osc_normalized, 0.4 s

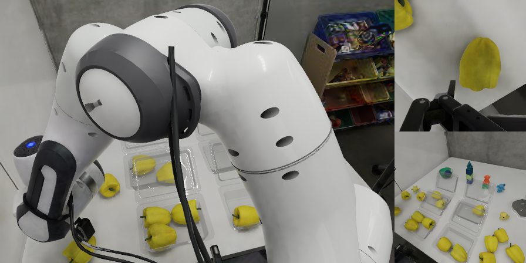R 369 440 124, 0 3 -100, -63 -78 -2, 87. Camera -112 214 860, 73 -19 -66, -26 -97 0

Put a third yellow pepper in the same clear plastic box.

[-0.003, 0.014, -0.003, 0.000, 0.001, 0.005, -0.99]
